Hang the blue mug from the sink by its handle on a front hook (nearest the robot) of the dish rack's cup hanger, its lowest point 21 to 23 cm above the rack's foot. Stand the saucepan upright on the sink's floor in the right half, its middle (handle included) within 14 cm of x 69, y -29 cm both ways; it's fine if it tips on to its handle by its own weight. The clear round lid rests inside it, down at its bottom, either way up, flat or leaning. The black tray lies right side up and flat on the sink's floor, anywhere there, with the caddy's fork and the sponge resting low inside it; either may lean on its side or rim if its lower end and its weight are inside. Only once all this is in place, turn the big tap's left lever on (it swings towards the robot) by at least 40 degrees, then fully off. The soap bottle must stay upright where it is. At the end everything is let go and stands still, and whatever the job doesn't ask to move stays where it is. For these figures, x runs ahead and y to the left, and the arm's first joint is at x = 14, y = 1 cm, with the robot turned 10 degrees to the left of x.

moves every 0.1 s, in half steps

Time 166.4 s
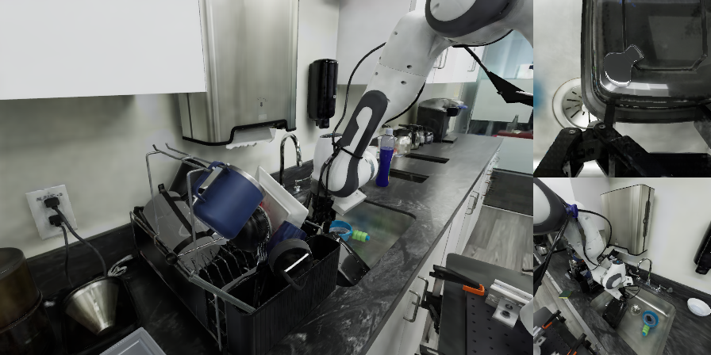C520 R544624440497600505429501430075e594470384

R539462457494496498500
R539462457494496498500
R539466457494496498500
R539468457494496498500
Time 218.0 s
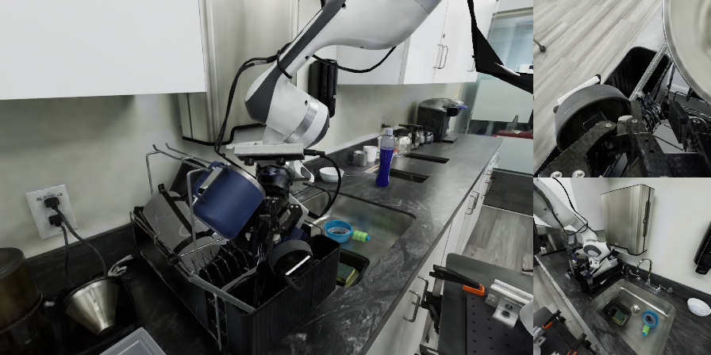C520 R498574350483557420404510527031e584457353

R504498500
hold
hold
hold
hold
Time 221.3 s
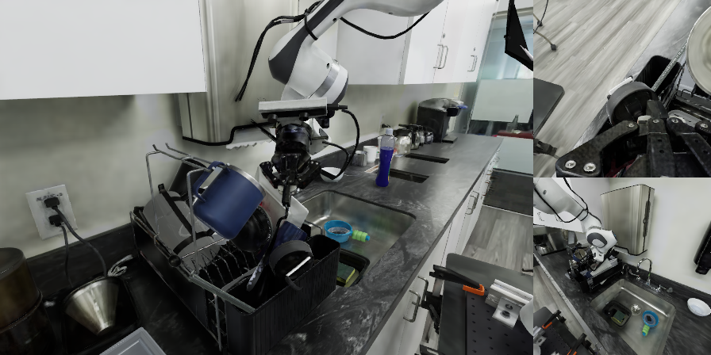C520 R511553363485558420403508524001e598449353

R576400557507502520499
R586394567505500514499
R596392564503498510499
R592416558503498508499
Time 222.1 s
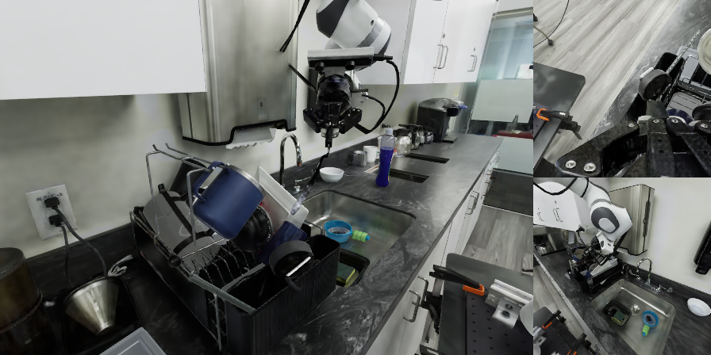C520 R532531383479559422404502528001e615442350

R548500553502494502499
R554504565502494500499
R544506555
R542510561502494502499
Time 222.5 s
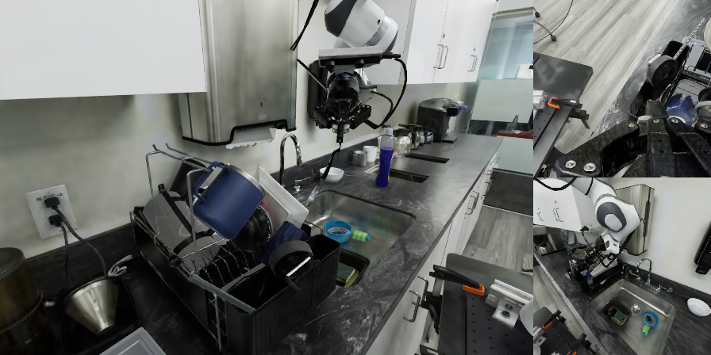C520 R541530391480561423404504528001e615443352

R544514565502494502499
R551516573502494500499
R540514560500494502499
R540516564500492502499
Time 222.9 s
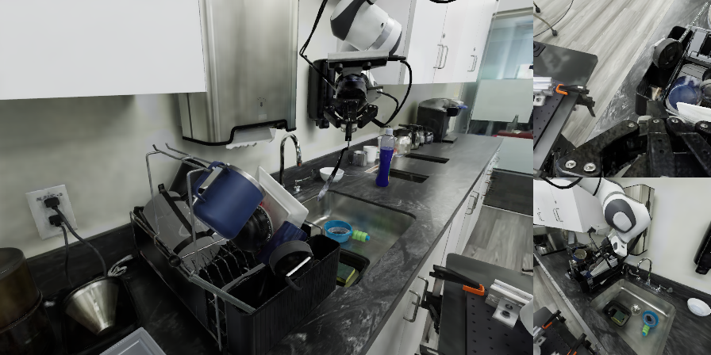C520 R548531400480562424405504529001e614444356

R542518567500492500499
R549522577502492500499
R538518562502492500499
R538528564502492502499
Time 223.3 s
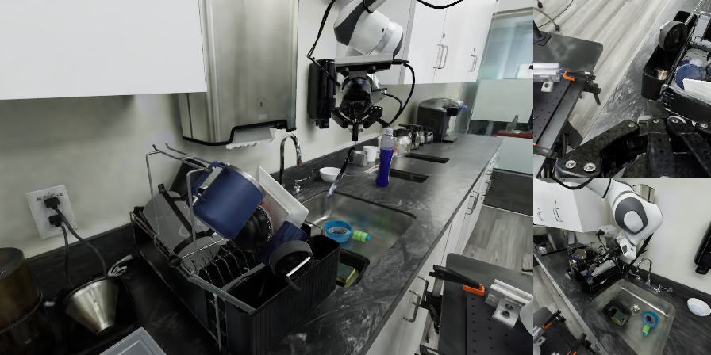C520 R555534410481564425405506530001e612446360

R538538566502492502499
R541546572502492502499
R532540558502492502499
R526552554502492502499
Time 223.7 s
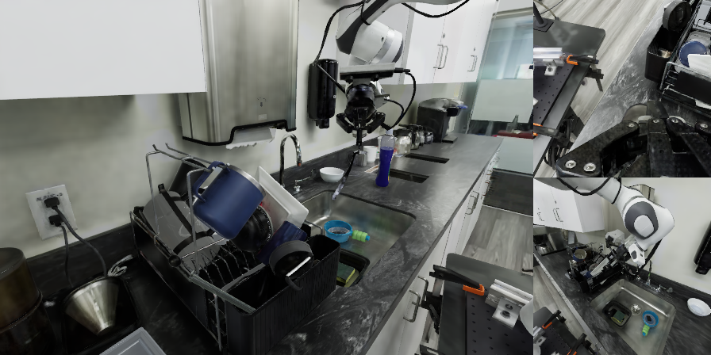C520 R561539418481565427405506530001e610449365

R521562553504492502499
R520576557506492502499
R513566547506492502499
R507576544506492504499
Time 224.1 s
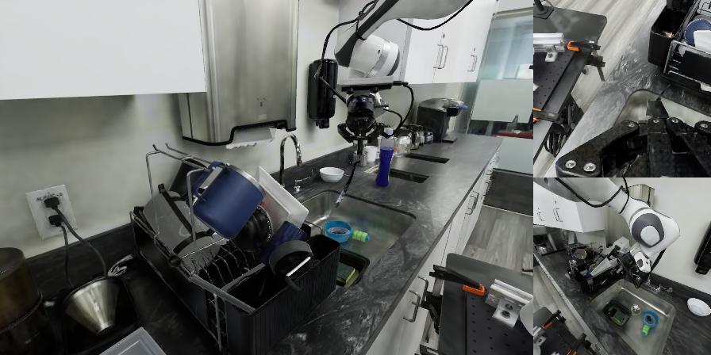C520 R564547424482566427405507530001e606453370

R501584542508492503499
R499596542510492505499
R496578534508494505499
R492582531508494505499
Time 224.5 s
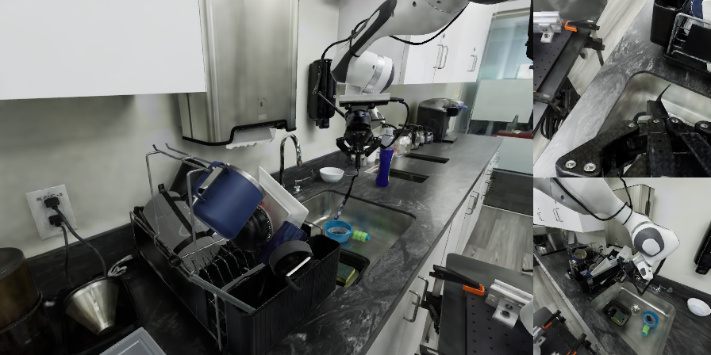C520 R565559428483569429404507529001e603457375

R488586531509496507499
R484594533509496507499
R484578527507496510499
R482582527507496510499
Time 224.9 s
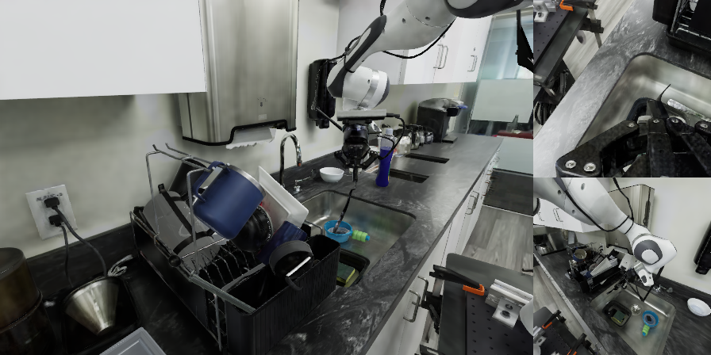C520 R565570431485571431404506528001e600461378

R480588529507498510499
R478596533509498511499
R480580527507498510499
R482584525505498510499
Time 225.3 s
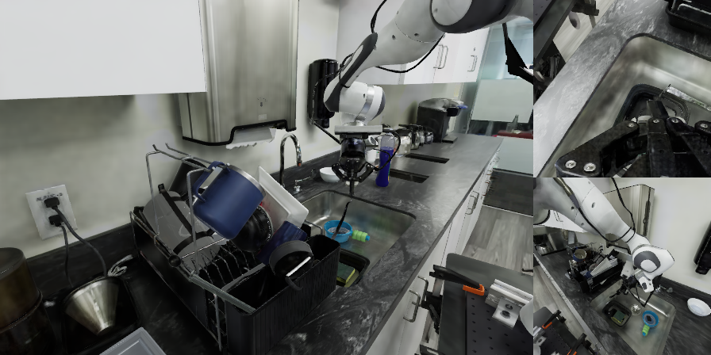C520 R565580433485573433404505528001e597465381

R482588525505498510499
R482594525505498510499
R483582521505498510499
R483576517503498510499
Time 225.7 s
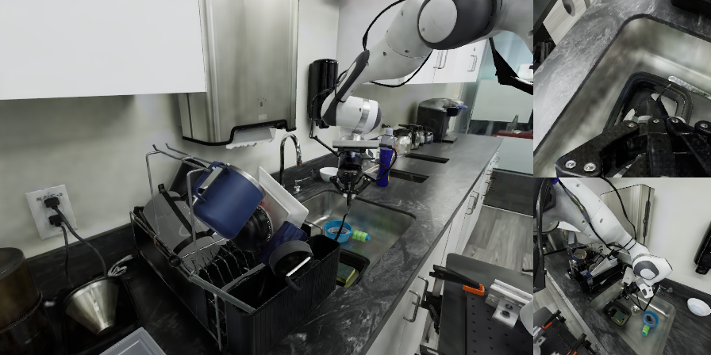C520 R564593435485574434404505528001e594471385

R485568515503498510499
R485560513503498510499
R485554513503498510499
R485548511503498510499
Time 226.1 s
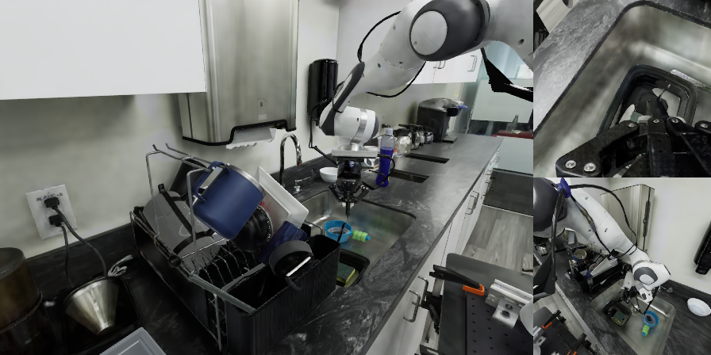C520 R564600435485574434404505527001e593475388

R485540511503498510499
R485536511503500510499
R485534511503500510499
R487534511503500510499
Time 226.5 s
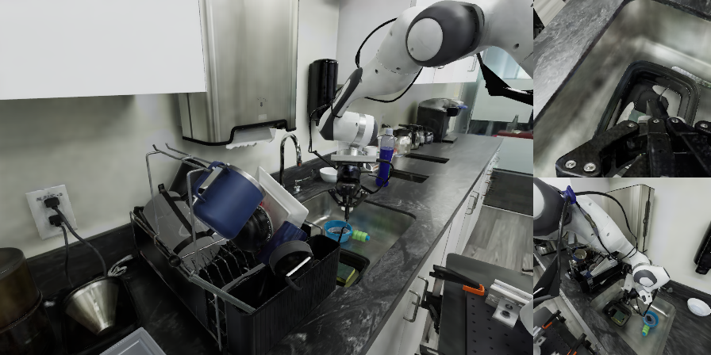C520 R564603436484574434404504528001e592477389

R487534511503498510499
R487530511503498508499
R487524509503498508499
R487520509505500508499
